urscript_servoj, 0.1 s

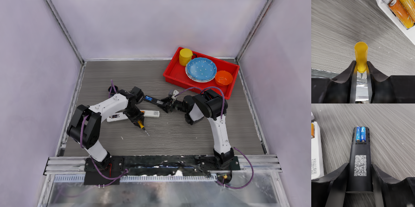R joints 26 131 43 82 -39 -4, 368 -5 16, 41 91 -8, 91 -41 0, 40. L joints -31 95 61 -54 6 -70, 212 119 51, -3 -11 -99, 62 -78 7, 15. Camera -166 16 953, 49 1 -87, -1 -100 -2
servoj([0.4474, 2.2902, 0.7509, 1.4354, -0.6890, -0.0684]) # right
rq_move(141) # right
servoj([-0.5394, 1.6651, 1.0713, -0.9394, 0.1040, -1.2143]) # left
rq_move(212) # left

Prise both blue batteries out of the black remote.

servoj([0.4482, 2.3059, 0.7415, 1.3426, -0.6818, -0.0701]) # right
rq_move(183) # right
servoj([-0.5459, 1.7119, 1.0290, -0.9366, 0.0994, -1.2453]) # left
rq_move(255) # left
